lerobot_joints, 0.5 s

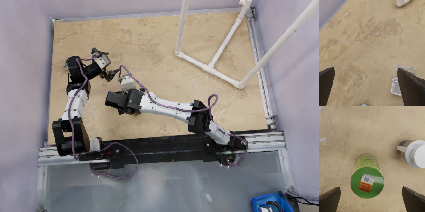R joints 71 127 122 -71 27 57, 197 123 133, 49 6 -87, 18 -98 3, 82. L joints 5 83 48 12 55 34, 393 207 187, 58 -78 -23, -81 -54 -23, 86. Camera -123 19 1215, 27 -1 -96, -6 -100 -1
{"right_j1.pos": 71.4, "right_j2.pos": 127.1, "right_j3.pos": 122.0, "right_j4.pos": -70.5, "right_j5.pos": 27.0, "right_j6.pos": 56.8, "right_grip.pos": 94, "left_j1.pos": 4.5, "left_j2.pos": 83.0, "left_j3.pos": 47.5, "left_j4.pos": 12.1, "left_j5.pos": 55.2, "left_j6.pos": 33.9, "left_grip.pos": 99}

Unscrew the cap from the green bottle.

{"right_j1.pos": 71.4, "right_j2.pos": 127.6, "right_j3.pos": 117.3, "right_j4.pos": -64.8, "right_j5.pos": 26.8, "right_j6.pos": 56.8, "right_grip.pos": 94, "left_j1.pos": 4.5, "left_j2.pos": 83.0, "left_j3.pos": 47.5, "left_j4.pos": 12.1, "left_j5.pos": 55.2, "left_j6.pos": 33.9, "left_grip.pos": 100}
